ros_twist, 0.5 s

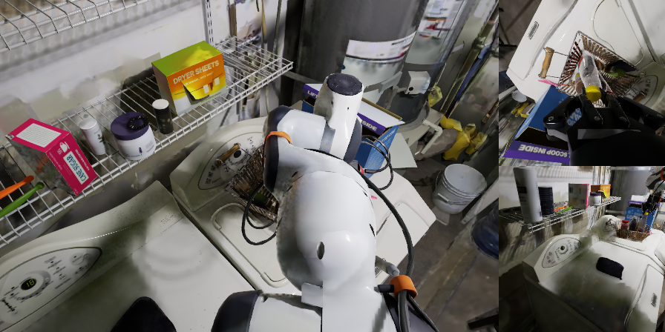R 441 -533 234, 15 -15 -98, 75 67 1, 37. Camera 138 -9 908, 48 -45 -75, -68 -73 0

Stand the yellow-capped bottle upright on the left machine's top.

twist: {linear: {x: 0.000, y: 0.000, z: 0.146}, angular: {x: 0.00, y: 0.00, z: 0.00}}
gripper: {position: 0.000}
